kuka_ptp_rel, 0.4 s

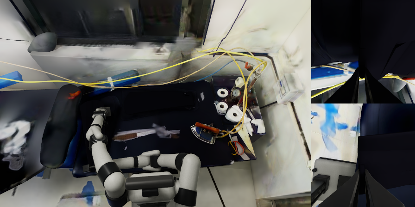R joints -11 -32 -90 -77 -9 78 -27, 177 355 115, -1 41 -91, 98 17 7, 9. L joints -66 23 -92 -31 -76 -18 -8, 610 353 134, 59 21 -78, -13 98 16, 9. Camera -97 -33 1386, 51 -1 -86, -7 -100 -2

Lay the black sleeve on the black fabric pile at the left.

R: PTP_REL {A1 3.10, A2 1.38, A3 -1.58, A4 0.56, A5 -0.77, A6 -0.76, A7 2.10}
R: GRIP(0.0)
L: PTP_REL {A1 10.13, A2 -2.60, A3 40.56, A4 2.60, A5 -39.27, A6 -10.99, A7 1.94}
L: GRIP(0.0)
